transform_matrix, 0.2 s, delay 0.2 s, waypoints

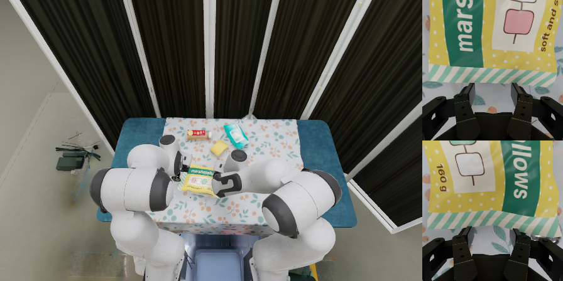R 353 -34 84, 2 12 -99, 96 -27 -2, 51. L 399 218 87, -3 -7 -100, -99 15 2, 51. Camera -155 23 1248, 56 3 -83, 5 -100 0
right matrix: 0.267 0.963 0.016 0.353 0.957 -0.267 0.116 -0.034 0.116 -0.016 -0.993 0.084; gripper: 0.051
left matrix: -0.147 -0.989 -0.033 0.399 -0.986 0.149 -0.070 0.218 0.074 0.022 -0.997 0.087; gripper: 0.051

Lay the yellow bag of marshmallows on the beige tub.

right matrix: 0.272 0.962 0.036 0.344 0.952 -0.275 0.133 -0.032 0.138 -0.002 -0.990 0.078
left matrix: -0.173 -0.985 -0.014 0.394 -0.982 0.173 -0.072 0.212 0.074 0.001 -0.997 0.078
